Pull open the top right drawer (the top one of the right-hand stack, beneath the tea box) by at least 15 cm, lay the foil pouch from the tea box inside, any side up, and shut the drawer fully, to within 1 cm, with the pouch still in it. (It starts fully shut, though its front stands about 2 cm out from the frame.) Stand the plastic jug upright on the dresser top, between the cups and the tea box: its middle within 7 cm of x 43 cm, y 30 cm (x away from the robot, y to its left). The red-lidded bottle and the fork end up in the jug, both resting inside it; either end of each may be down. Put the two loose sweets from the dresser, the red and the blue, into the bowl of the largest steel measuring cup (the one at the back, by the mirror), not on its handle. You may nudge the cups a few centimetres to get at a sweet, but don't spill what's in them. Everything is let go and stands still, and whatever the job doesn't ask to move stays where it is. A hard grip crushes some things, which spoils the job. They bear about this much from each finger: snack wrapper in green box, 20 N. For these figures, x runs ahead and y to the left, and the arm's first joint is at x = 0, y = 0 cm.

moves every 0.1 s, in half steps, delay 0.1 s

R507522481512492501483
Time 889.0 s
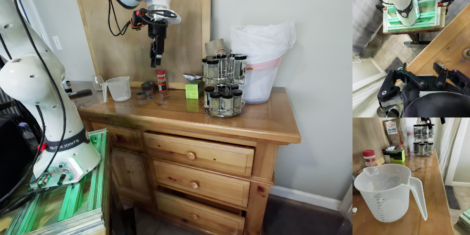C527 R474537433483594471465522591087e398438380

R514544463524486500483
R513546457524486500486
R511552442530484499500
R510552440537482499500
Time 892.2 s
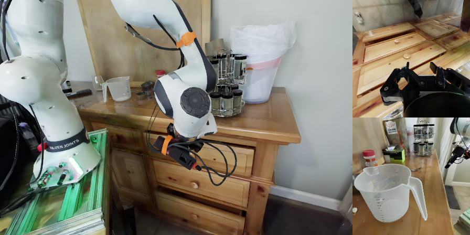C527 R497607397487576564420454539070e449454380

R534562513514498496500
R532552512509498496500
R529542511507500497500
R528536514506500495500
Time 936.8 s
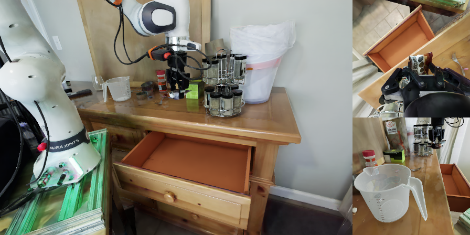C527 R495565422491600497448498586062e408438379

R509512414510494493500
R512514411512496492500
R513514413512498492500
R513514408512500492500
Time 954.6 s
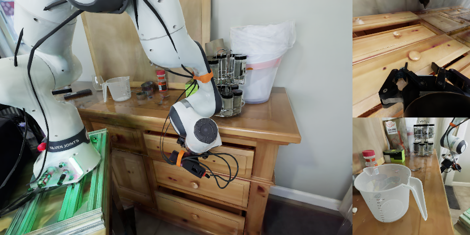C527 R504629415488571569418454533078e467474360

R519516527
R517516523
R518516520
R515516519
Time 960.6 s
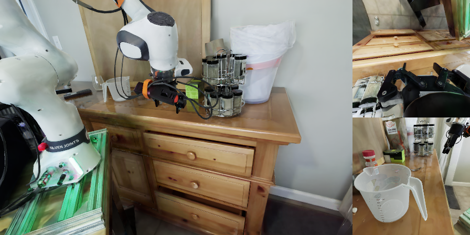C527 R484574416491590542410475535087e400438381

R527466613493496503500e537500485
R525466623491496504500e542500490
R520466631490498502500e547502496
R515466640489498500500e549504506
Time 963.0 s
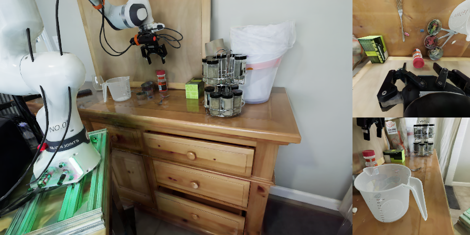C527 R467546513509597523408500538087e410442399

R496496511
R496498511
R497500508
hold
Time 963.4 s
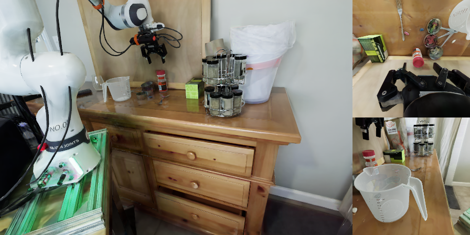C527 R467546514510597524408500539087e410442399

hold
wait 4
R504518514
R508536527
R508536527
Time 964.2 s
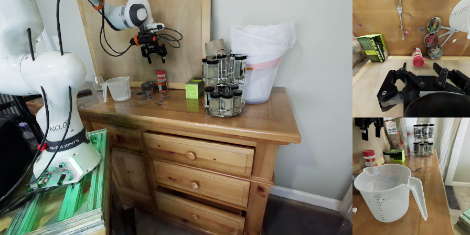C527 R467547515511596524408501539087e410443400

R506544532
R506544532
R503538531
R501536526
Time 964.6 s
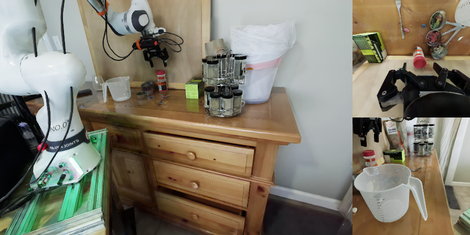C527 R469553518512597523408502540087e410445406

R498530521
R498526514502496504500
R497524512502496505500
R496522511502496505500
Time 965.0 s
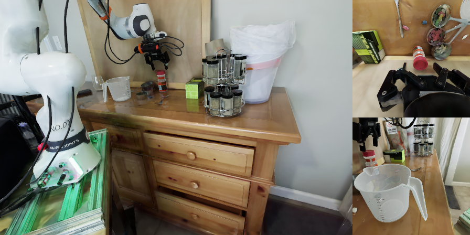C527 R470557520513597523409502540087e410447411

R498520510502496505500
R498520510502496504500
R498516510502496504500
R497512508504496505500
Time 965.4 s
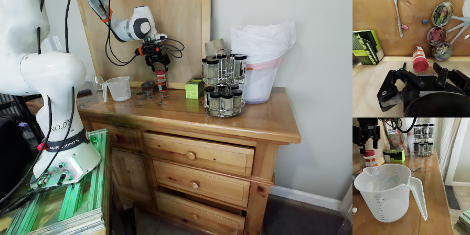C527 R470560521513597522409502540087e410448413

R496506506504496505500
R497504503502496505500
R496502502502496505500
R496502502502496505500
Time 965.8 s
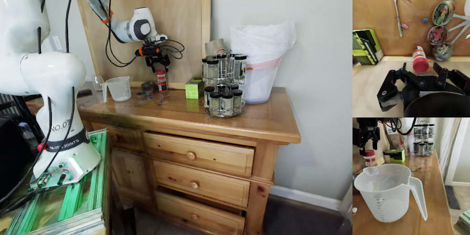C527 R470561521513597523409502540087e410448413

hold
hold
hold
hold
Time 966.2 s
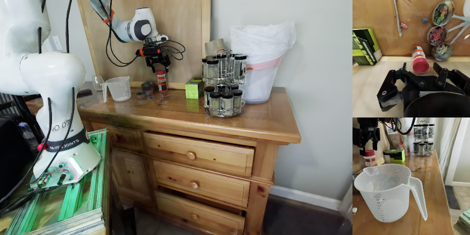C527 R470561522510597524408500539087e410448413

hold
hold
hold
R499498498500500500460
R499498498500500500460
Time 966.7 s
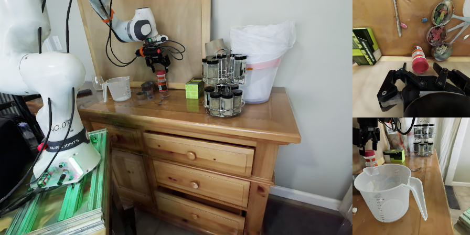C527 R470561522510597524408500539086e410448413

R499500498500500500460
R499500498500500500460
R499500498500500500467
R499500498500500500477
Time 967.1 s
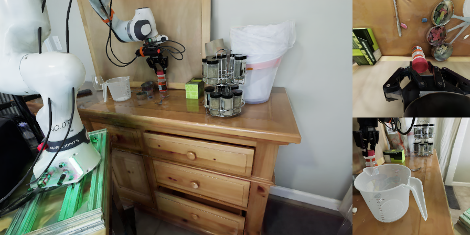C527 R470561522510597524408500539053e410448413

R499500498500500500478
R499500498500500500478
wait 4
R499462498
R499424498
R497388497
R495366494
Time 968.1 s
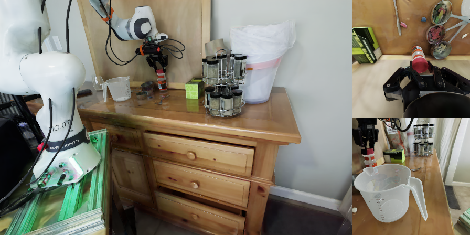C527 R469559522510596525408499539053e410448413

R480368485
R465380476
R441402467495504498490
R423418460495506498490
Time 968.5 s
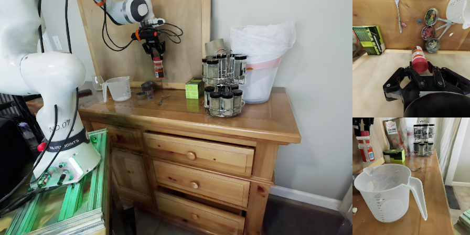C527 R466539522509596526407498537053e410444403

R414434456495506498490
R410448451497506499490
R423462451
R422472450
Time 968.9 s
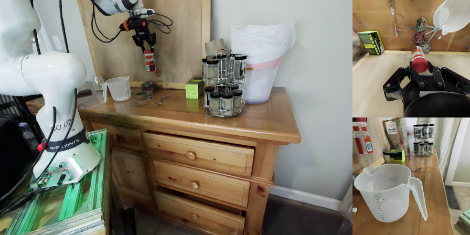C527 R454528519509596526407499537053e408441393

R420476449497504497490
R428482453497504497490
R421488452497504497490
R420492450497504497490
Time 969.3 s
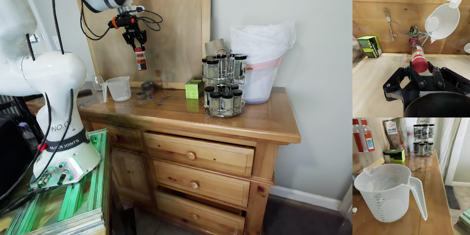C527 R443524515509596526407499537053e407439385

R428496452497506497490
R423496451497506497490
R420498450498506496490
R428498453498506496490
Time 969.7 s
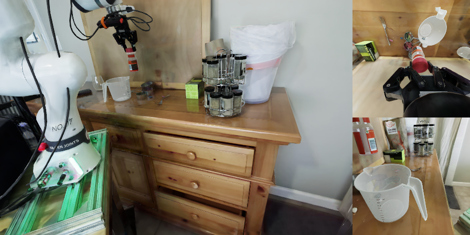C527 R433524511508596525407499537053e407438379

R425500451
R428498452
R433498454
R455498463
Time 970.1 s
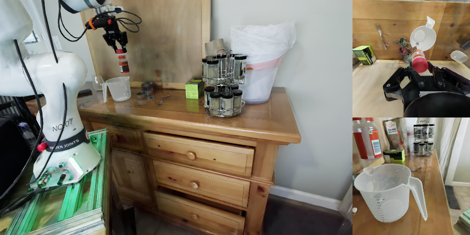C527 R419524506508596525407498537053e406438373

R463498466
R471500469498504496490
R472500471498504496490
R475500474498506496490
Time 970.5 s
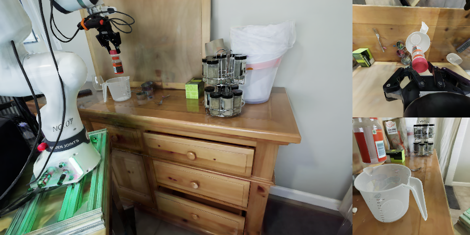C527 R412524503508596525407498537053e406438370

R478500477498506496490
R483498477498506496490
R486498478498506496490
R486498478498506496490
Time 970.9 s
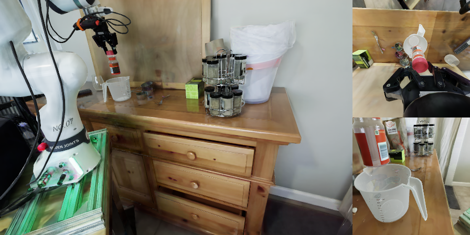C527 R408524502508597525407498537053e406438368

R484498479498506495490
R489500481498504495490
R495500485499504494490
R501500487500506496490
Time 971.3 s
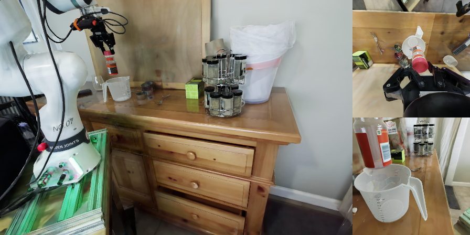C527 R405524501508597525407498537053e405438367

R505498487500506496490
R506498489500506496490
R504498489500506496490
R502498490
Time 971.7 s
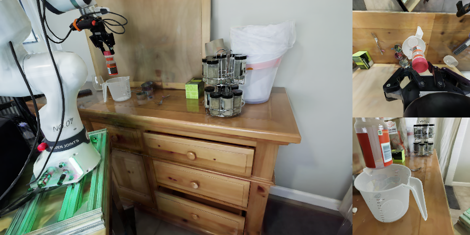C527 R405524500509596525407499538053e406439367

R500500491
R499500494
hold
hold
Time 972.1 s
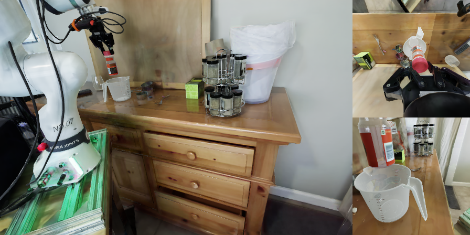C527 R405524499510596525408500539053e406439366

hold
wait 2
R500530500
R501560497
R502558499
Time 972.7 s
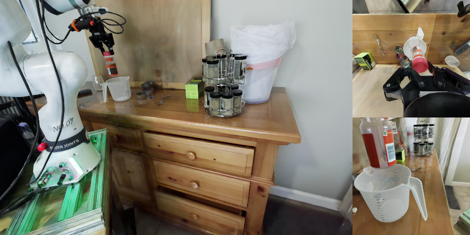C527 R405525498510597524408500539053e406439366

R502572505
R503582512
R507572515
R509582516
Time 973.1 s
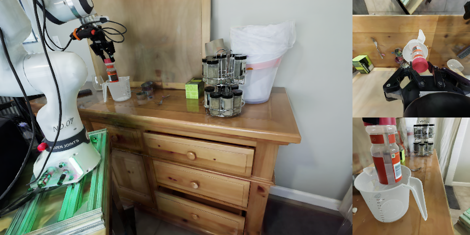C527 R404535496510597523408501539053e406438367

R512582517
R512574517
R511570515
R511562515
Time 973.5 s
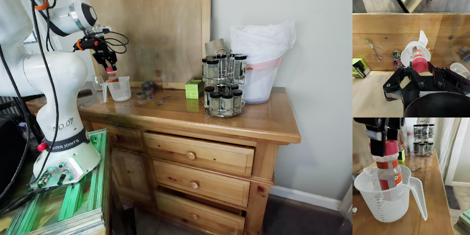C527 R404546496510597523408501539053e405438372

R511556515
R514548516
R514540516
R514530516
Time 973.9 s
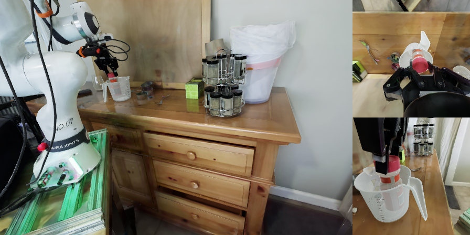C527 R404553497510597523408501539053e404438376

R513526514
R513524514
R513526514
R513528514
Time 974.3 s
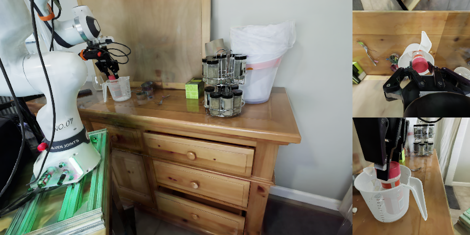C527 R404556497510597523408501539053e404438378

R513526514
R513520514
R515512513
R515508513
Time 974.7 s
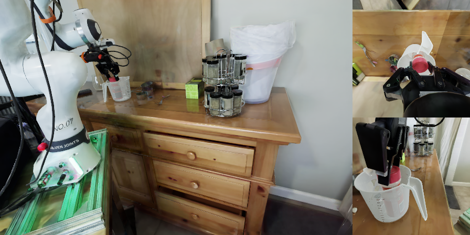C527 R404559497510597523408501539053e403438380

R515506513
R511506510
R508506507
R502504504
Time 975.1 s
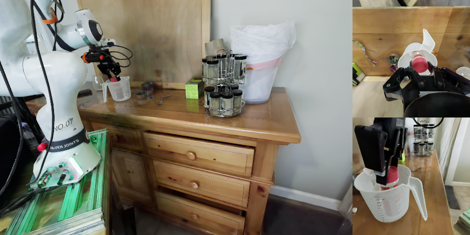C527 R406559498510596524408500539053e403438381

hold
hold
hold
R498498501500498500516
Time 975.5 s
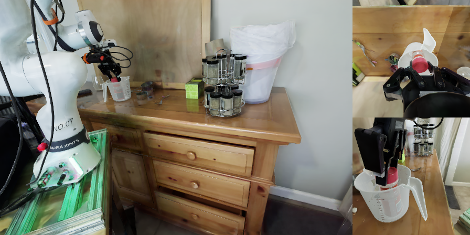C527 R406560498510596524408500539053e403438382

R498498501500498500516
R498498501500498500516
R500498500498498501508
hold
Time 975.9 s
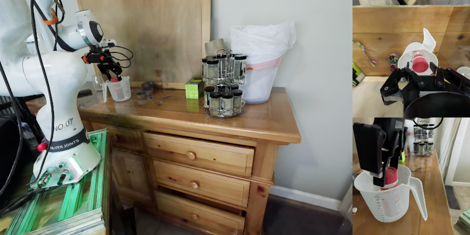C527 R406560498510596525408500539069e403438382

hold
hold
hold
hold
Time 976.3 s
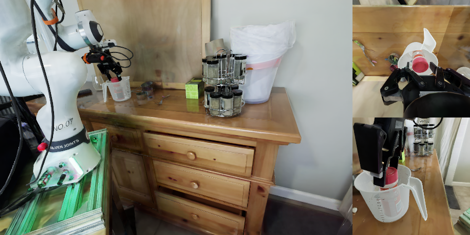C527 R406560498510596525408500539069e403438382

hold
hold
R496464491498502501500
R497426484498504501500
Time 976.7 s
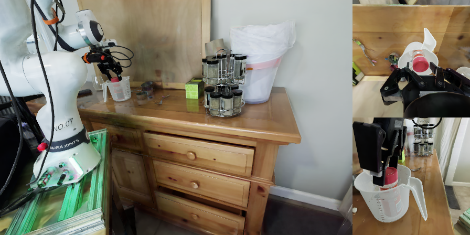C527 R406559499510596524408500538069e404438381

R519418483499516503500
R538422483499528507500
R563446484498540510500
R582468487498550510500
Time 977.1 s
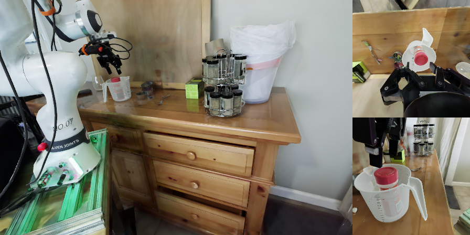C527 R409550497510597522411499545069e405438376

R593486491496556511500
R592496494496558511500
R588506495494558511472
R587514498494558511472
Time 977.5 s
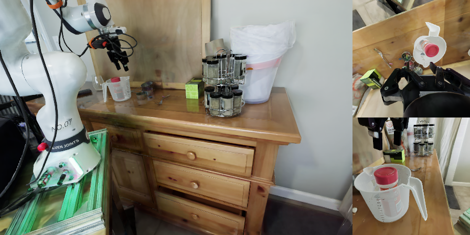C527 R422546495509598518425495565067e406438375

R586526501493560510476
R586534501493560510486
R586542501492560510500
R585548499492560510500
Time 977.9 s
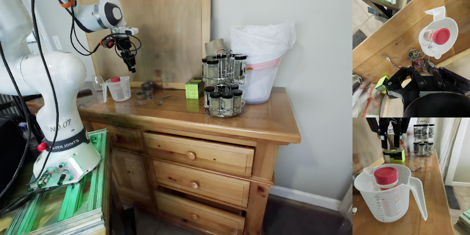C527 R434548494507599514443493581041e407438378

R585548499492560510500
R587550498492560510500
R585550499492560510500
R585550499492560510500
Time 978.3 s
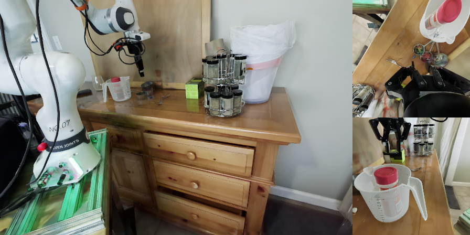C527 R447555493503600509471492595041e408439386

R583554500492560510500
R580558501492560510500
R572560500491556509500
R562558501493550508500
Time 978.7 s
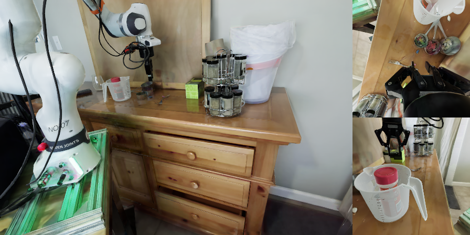C527 R459562492499600506498494600041e411441395

R551552501492544506500
R535538504495532502500
R528532505495528502500
R523528503496526502500
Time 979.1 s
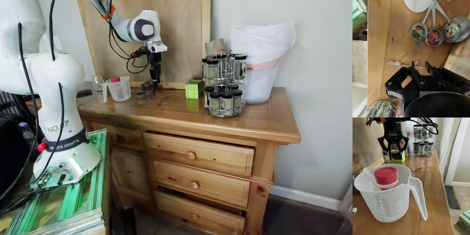C527 R466569491496600503516497599041e413444403

R522526501497524503500
R522524501496522502500
R522522501496520502500
R522522499496520502500
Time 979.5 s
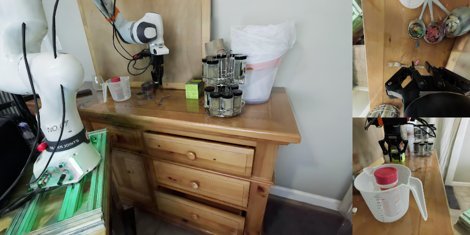C527 R468572491495600503524498597041e413445406

R520522500496520502500
R519522498496520502500
R515518500498516501500
R513512499498512501500
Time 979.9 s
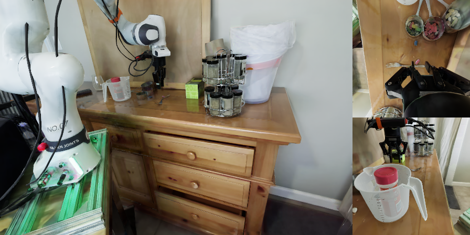C527 R469574491494600503529499596041e414446408

R509508500497510499500
R509506500497508499500
R506506499497508499500
R506506499497508499500
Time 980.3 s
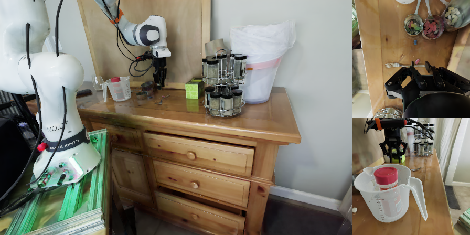C527 R470575491493600503531499595041e415447409

R505506498497508499500
R505504498
R504502498
hold
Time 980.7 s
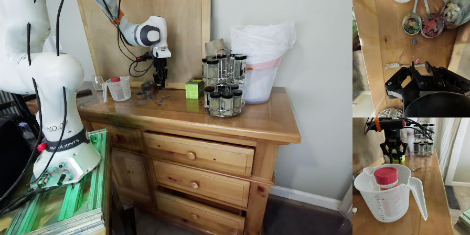C527 R471576491494600502534500594041e415447410

hold
hold
hold
hold
hold
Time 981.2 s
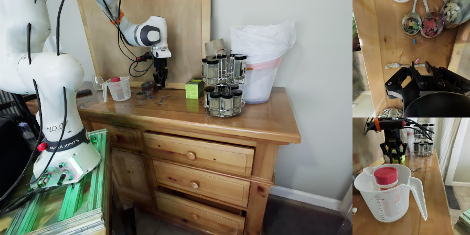C527 R471576491494600502535500594041e415447410

hold
hold
R499516498
R497532499
